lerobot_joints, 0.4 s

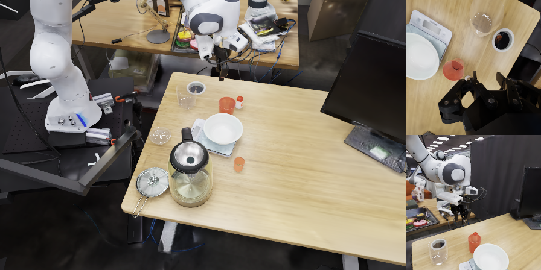R joints 4 21 3 -118 4 137 1, 583 68 158, -3 3 -100, -3 100 3, 54. Camera 382 -863 974, 8 60 -79, 99 -13 1
{"j1.pos": 3.5, "j2.pos": 20.6, "j3.pos": 2.7, "j4.pos": -117.7, "j5.pos": 3.6, "j6.pos": 137.3, "j7.pos": 1.1, "grip.pos": 60}

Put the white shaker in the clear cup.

{"j1.pos": 1.5, "j2.pos": 37.5, "j3.pos": 0.6, "j4.pos": -99.8, "j5.pos": 1.8, "j6.pos": 137.7, "j7.pos": -1.9, "grip.pos": 60}
